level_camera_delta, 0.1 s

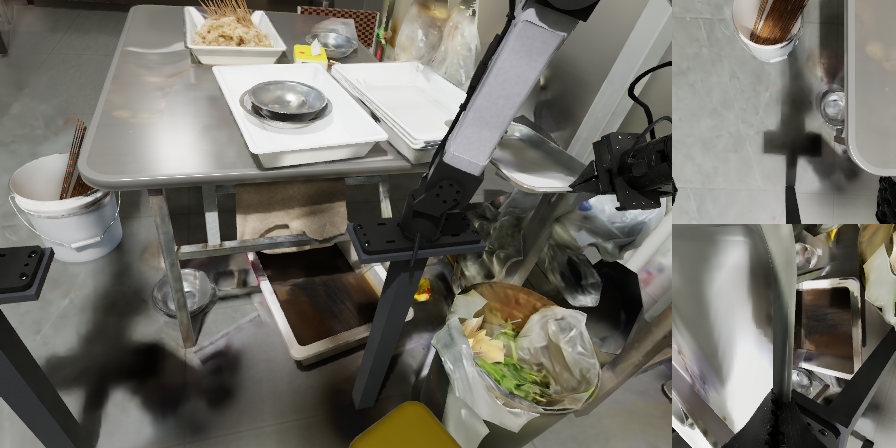R 399 305 491, -20 78 60, 16 63 -76, 2. L -537 114 576, -12 89 44, 97 0 25, 94. Camera 427, 8 64 76, 99 -12 0

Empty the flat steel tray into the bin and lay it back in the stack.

R491475563518508498498 L500500500
